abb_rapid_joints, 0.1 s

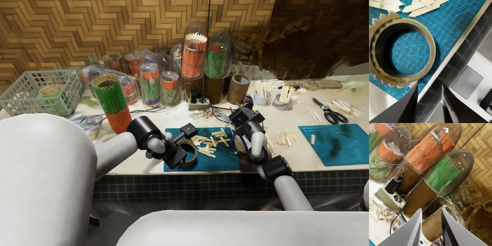R joints 22 21 -5 -123 -33 -9 -8, 558 -125 209, 93 36 9, 20 -69 70, 22. L joints -10 47 -37 -132 27 68 -10, 421 70 86, 25 -37 -89, -80 -60 3, 27. Torso joints 621. Base. Camera 61 59 630, 70 -1 -71, 0 -100 1
T_ROB_R: MoveAbsJ [22.1,20.6,-4.7,-122.6,-32.6,-9.0,-8.1], vmax, fine, tool0;
T_ROB_R: g_MoveTo 22.3;
T_ROB_L: MoveAbsJ [-10.3,46.8,-37.1,-131.8,26.7,68.5,-10.4], vmax, fine, tool0;
T_ROB_L: g_MoveTo 27.2;
Set_torso [621.2];
Set_base [0.0,0.0,0.0];

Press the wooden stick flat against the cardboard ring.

T_ROB_R: g_MoveTo 23.6;
T_ROB_L: MoveAbsJ [-10.9,48.4,-37.5,-131.8,28.2,67.5,-9.4], vmax, fine, tool0;
T_ROB_L: g_MoveTo 27.8;
